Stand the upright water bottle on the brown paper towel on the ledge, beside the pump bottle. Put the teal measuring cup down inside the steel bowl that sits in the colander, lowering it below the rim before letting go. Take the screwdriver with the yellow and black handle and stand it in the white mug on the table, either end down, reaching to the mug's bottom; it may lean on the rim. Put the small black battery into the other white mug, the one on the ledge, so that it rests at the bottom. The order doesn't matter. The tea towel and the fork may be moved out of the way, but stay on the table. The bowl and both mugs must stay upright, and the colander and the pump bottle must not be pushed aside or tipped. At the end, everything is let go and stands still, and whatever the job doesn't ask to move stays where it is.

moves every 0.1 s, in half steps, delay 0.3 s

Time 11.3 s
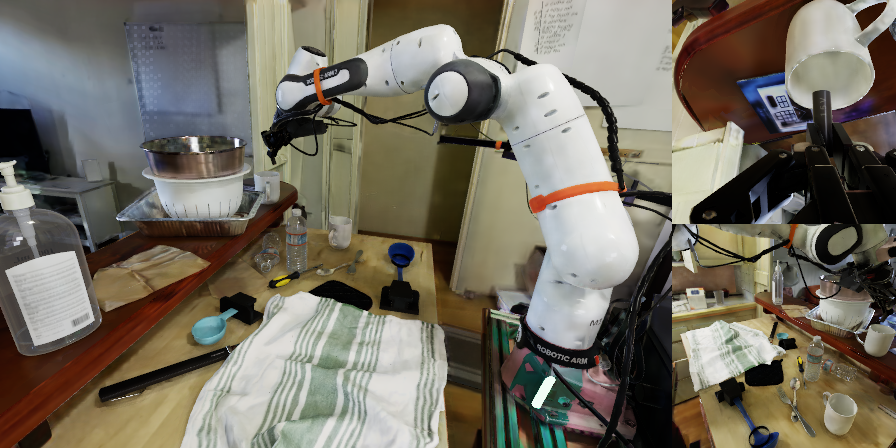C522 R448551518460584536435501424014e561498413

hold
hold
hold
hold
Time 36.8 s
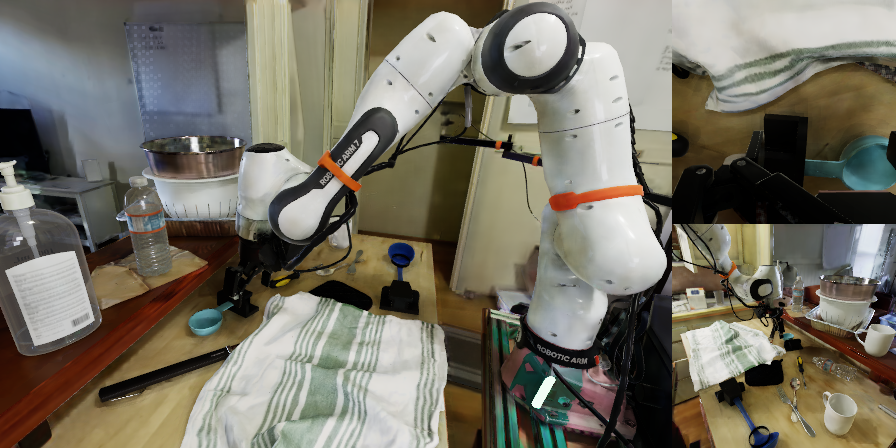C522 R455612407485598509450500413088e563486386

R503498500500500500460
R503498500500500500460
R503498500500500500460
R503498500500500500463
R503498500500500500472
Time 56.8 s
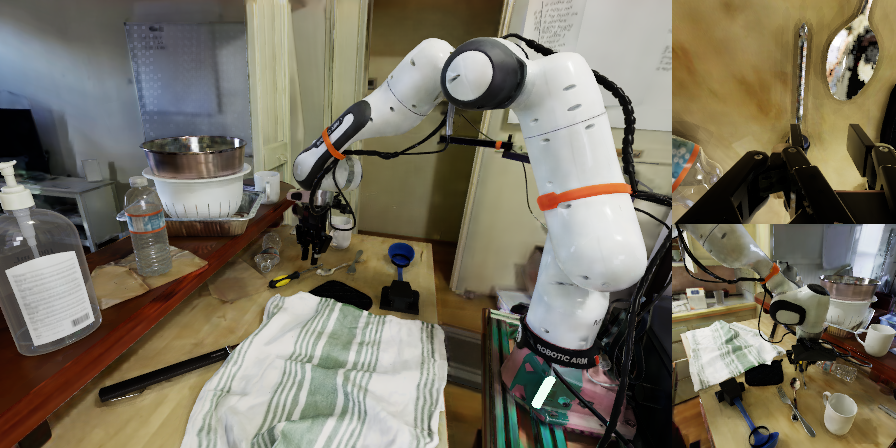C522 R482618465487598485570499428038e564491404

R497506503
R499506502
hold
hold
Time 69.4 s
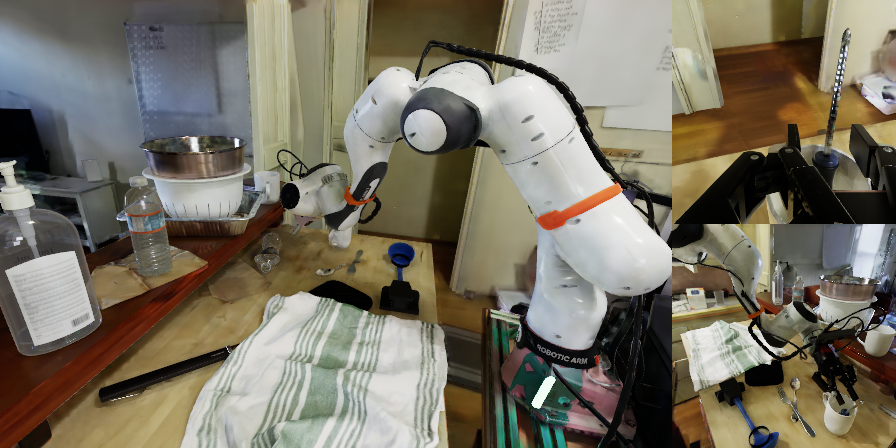C522 R510598522543538582588501453055e547504397

R501500498500502500520
R503500497500502500512
hold
hold
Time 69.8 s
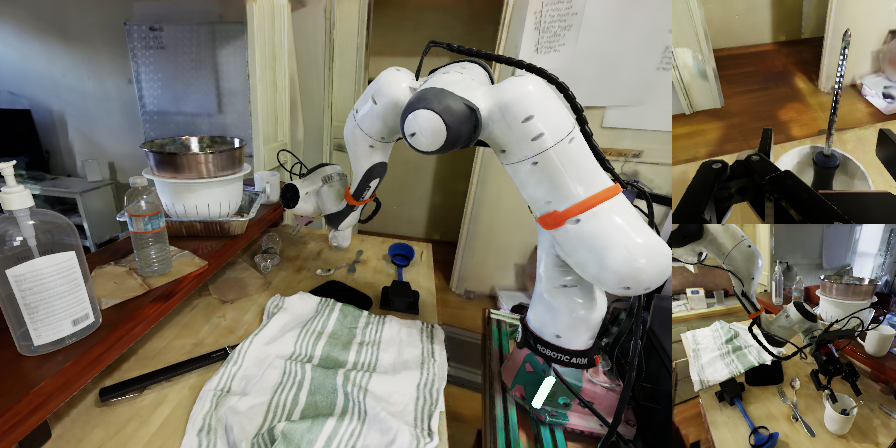C522 R510598522543538582588501453085e547504397

hold
hold
hold
hold
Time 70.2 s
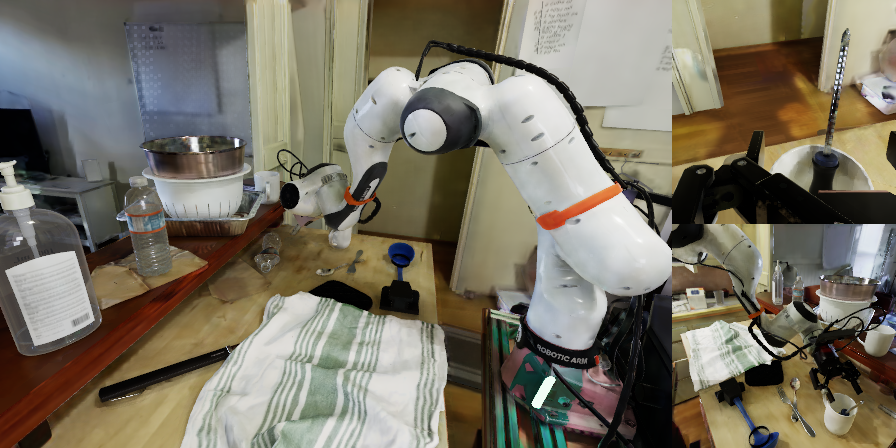C522 R510598522544538581588501452088e547504397

hold
hold
hold
hold
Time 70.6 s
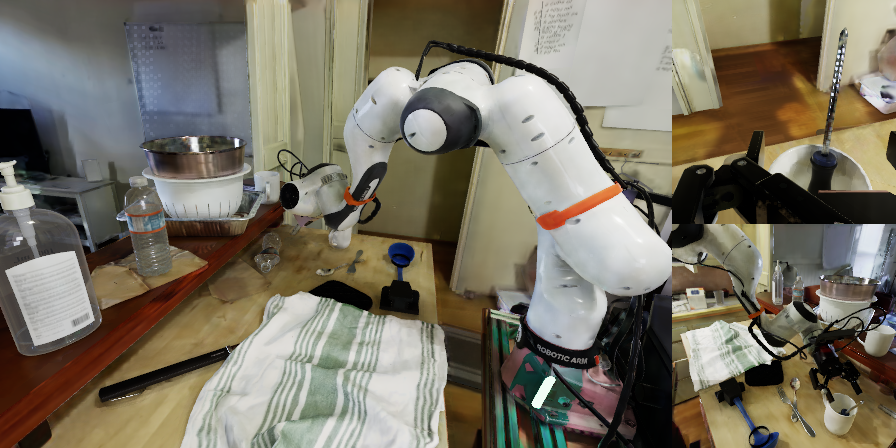C522 R510598522544538581588501452088e547503397

R489486480
R477472459
R467452440
R461434426
R466404423
R474378427
R494358431494498498500
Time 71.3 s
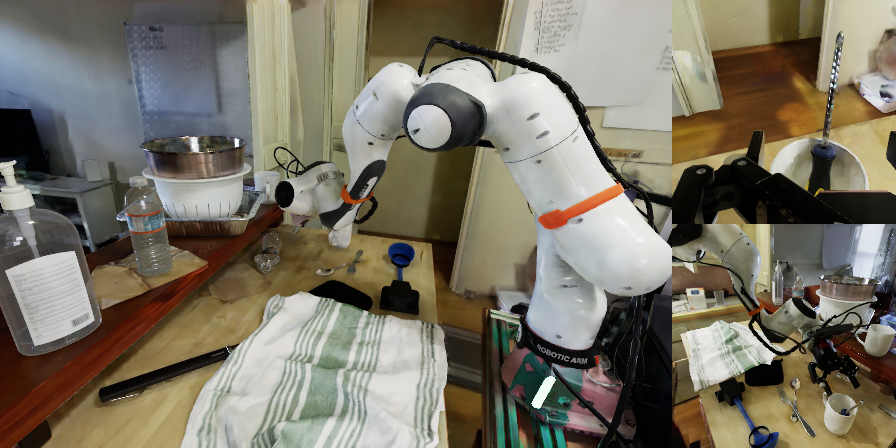C522 R505591515544537581587503451088e549500394

R510346437493498499500
R526370446491496498500
R534398455491496498500
R530444468493496496500
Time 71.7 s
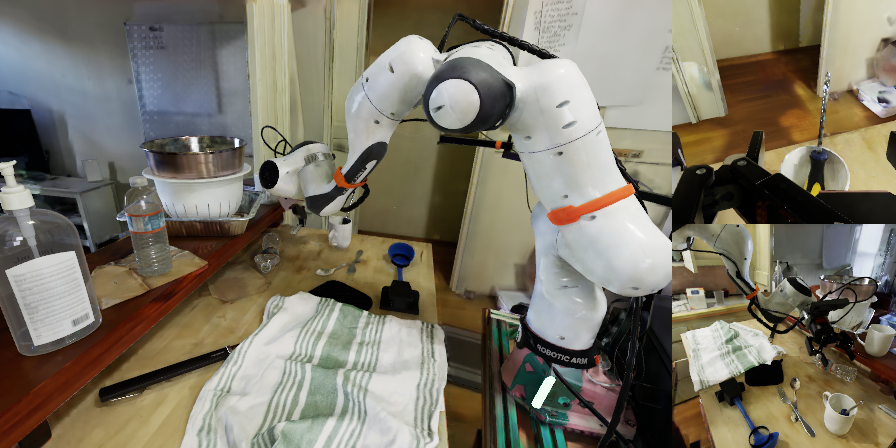C522 R501570507545537581587503451088e556492389

R523478480497496495500
R515500489500494494500
R508506494500494494500
R504504495501494493500
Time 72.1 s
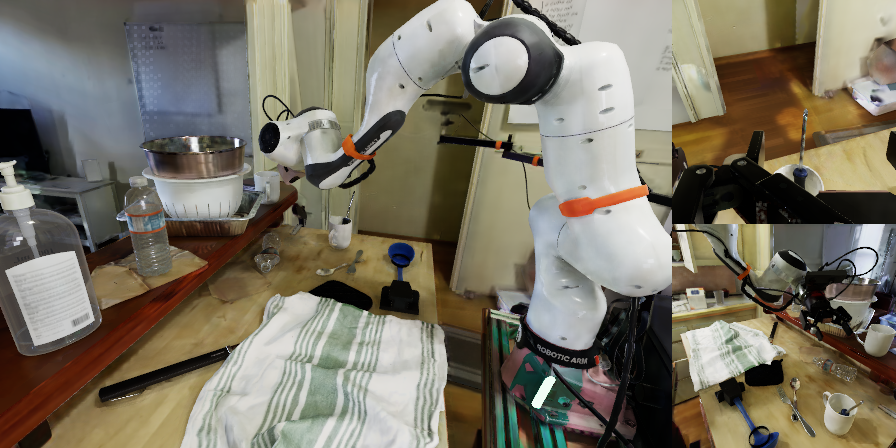C522 R504559503545540580587503450088e564486387

R501500498501494496500
R501498498501494496500
hold
hold
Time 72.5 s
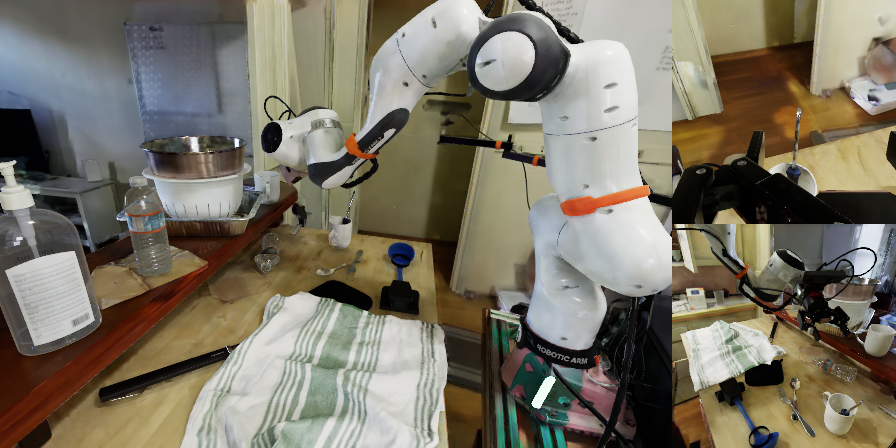C522 R504560502545539580587501451088e565485387

hold
hold
R497502503
R496504502
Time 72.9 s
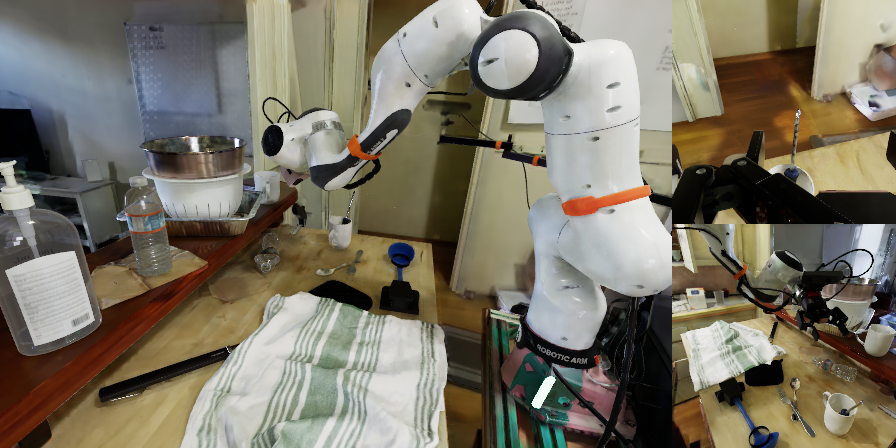C522 R505560502544538581588500452088e566484386

R496504502
R496502502
hold
hold
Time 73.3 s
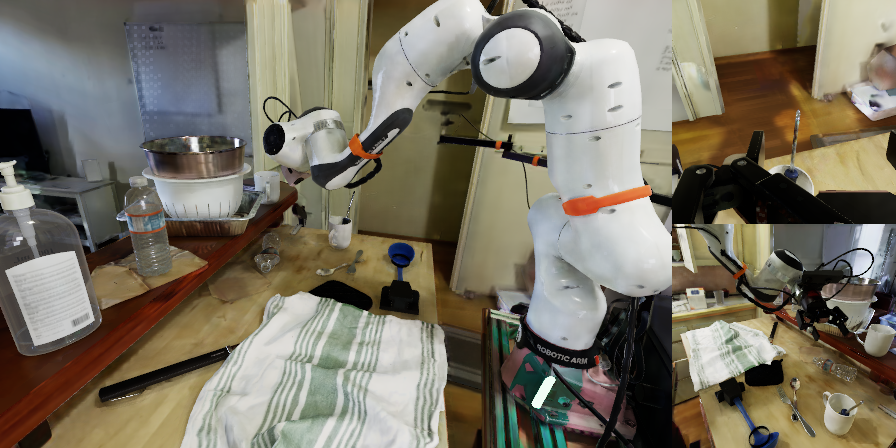C522 R505560502544539581588500452088e566484386

hold
hold
hold
hold
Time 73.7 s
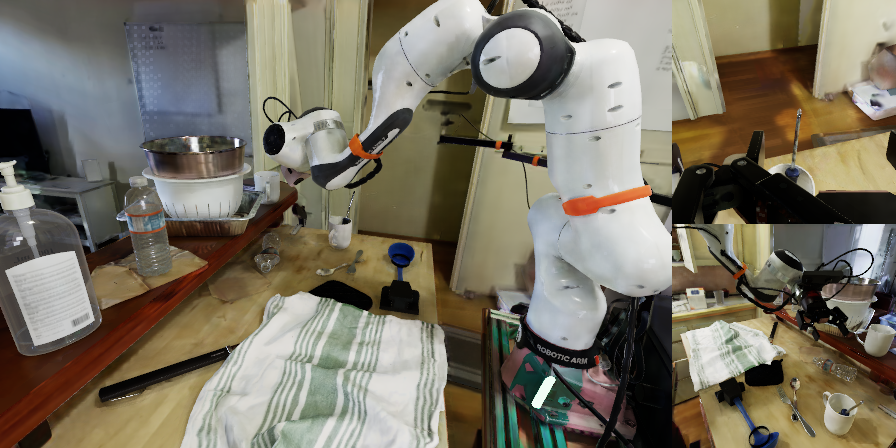C522 R505560502544539581588500453088e566484386

hold
hold
hold
hold
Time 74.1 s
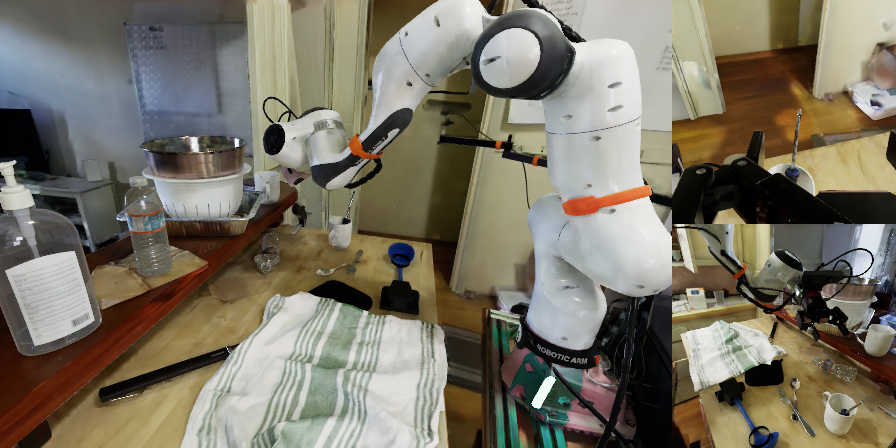C522 R505560502544539581588500453088e566484386

hold
hold
hold
